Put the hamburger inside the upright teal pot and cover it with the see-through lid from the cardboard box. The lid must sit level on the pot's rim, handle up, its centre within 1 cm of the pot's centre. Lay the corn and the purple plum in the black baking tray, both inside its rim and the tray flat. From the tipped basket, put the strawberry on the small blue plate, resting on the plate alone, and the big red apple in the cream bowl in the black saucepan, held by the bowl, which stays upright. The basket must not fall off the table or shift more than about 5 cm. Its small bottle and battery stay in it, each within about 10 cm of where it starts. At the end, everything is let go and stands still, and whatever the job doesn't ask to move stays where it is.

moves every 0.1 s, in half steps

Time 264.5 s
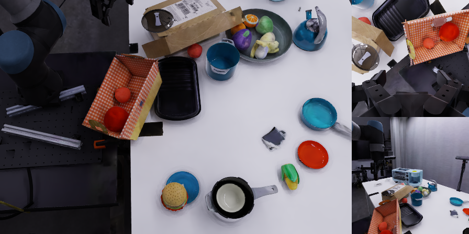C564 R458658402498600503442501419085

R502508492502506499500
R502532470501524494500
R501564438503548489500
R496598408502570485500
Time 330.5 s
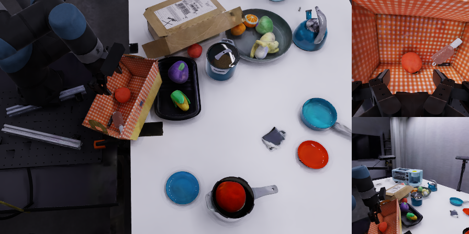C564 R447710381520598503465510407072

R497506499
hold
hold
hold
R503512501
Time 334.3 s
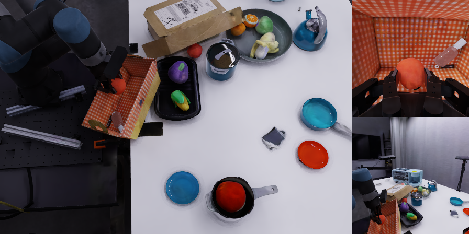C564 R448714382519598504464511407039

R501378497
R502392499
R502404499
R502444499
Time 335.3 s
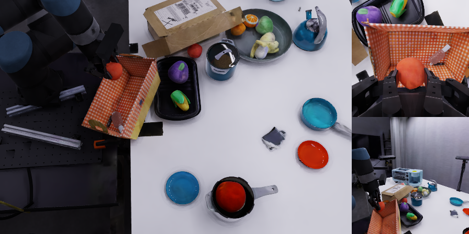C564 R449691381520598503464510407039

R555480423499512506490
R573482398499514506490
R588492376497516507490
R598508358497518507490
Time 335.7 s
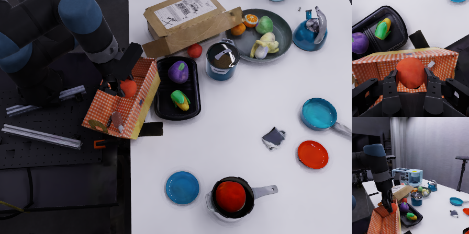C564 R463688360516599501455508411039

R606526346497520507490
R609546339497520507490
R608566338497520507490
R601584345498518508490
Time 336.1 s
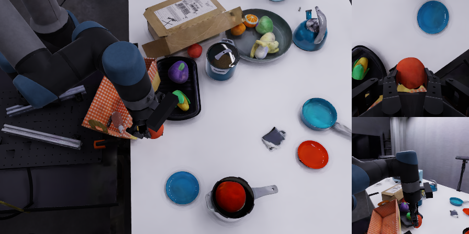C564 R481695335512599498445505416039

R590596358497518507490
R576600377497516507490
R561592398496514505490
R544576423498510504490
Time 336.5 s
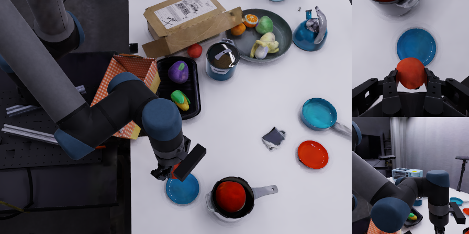C564 R495713312507600495437501422039

R527550452498508501490
R511524479
R503506493
hold
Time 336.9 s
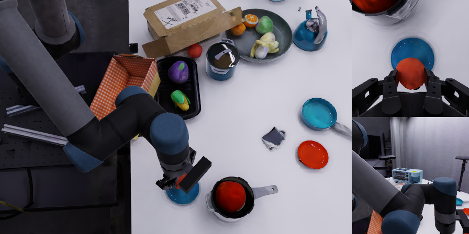C564 R499719307507600495434500425039

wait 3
R506508491
R512518485
R514522484
R511526488
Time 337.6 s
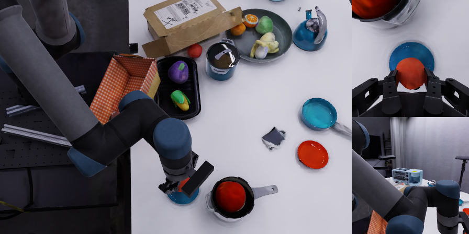C564 R500721305507600494434500425039

R509528492
R506524494
R503518498
R502514499
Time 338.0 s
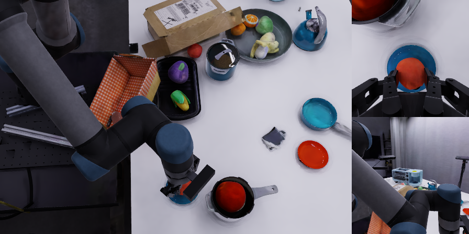C564 R501725304507600494434500425039

R502516499
R500516500
R501512502501498502531
R499506503501498502531
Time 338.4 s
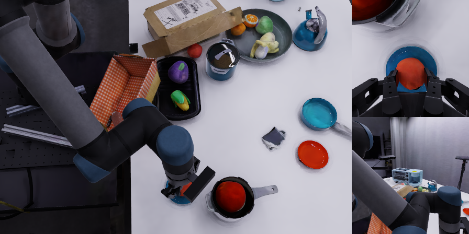C564 R502727303507600494434500425039

R499504503501500502531
R499504503500500500524
R499502503500500500511
hold
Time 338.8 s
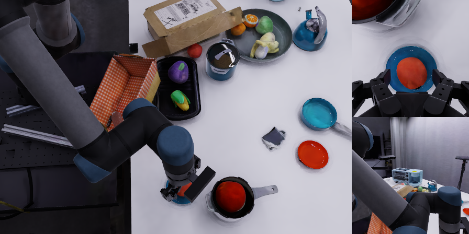C564 R502727303507600494435500424070

hold
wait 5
R498472501
R497442502
R497406502500500500515
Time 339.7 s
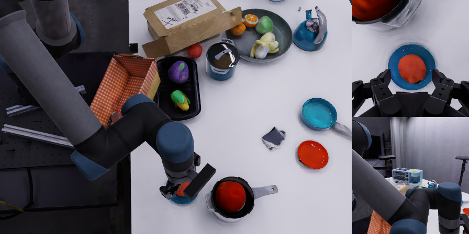C564 R501724304506600495435500424070

R500390500500500500515
R501394497499500498515
R501406497
R501444497
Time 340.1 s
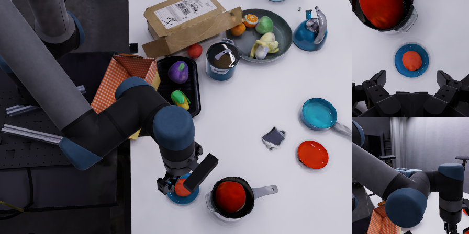C564 R501706304506600495435500424085

R501472497
R501494497
R501494497
R501494497
R501494497
R501496497
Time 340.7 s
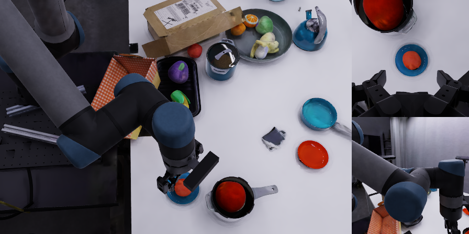C564 R501703304507600495435500424085

hold
hold
hold
hold
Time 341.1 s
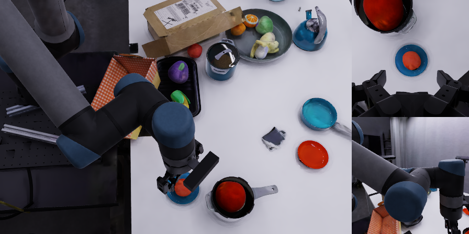C564 R501703304507600494435500424085

hold
hold
hold
hold
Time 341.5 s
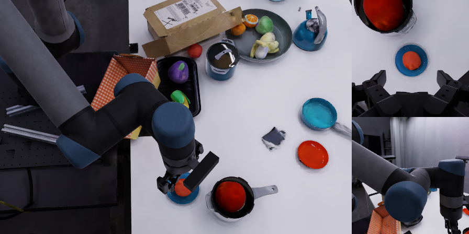C564 R501703304507600494435500424085

hold
hold
hold
hold
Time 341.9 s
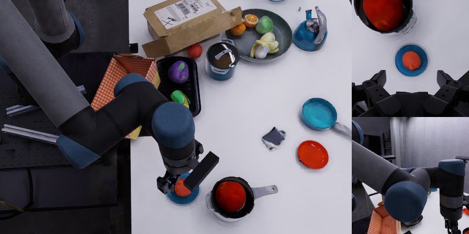C564 R501703304507600494435500424085

done
